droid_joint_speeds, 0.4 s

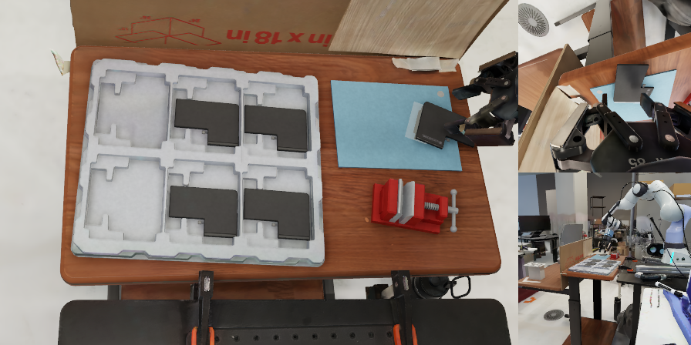R joints -43 45 10 -97 32 131 -126, 586 -272 34, 21 47 -85, -92 39 -2, 57. Camera 148 200 851, 38 -19 -91, -9 -98 16

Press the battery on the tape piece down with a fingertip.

[0.08, 0.03, 0.00, 0.03, 0.01, 0.03, 0.05, 0.34]
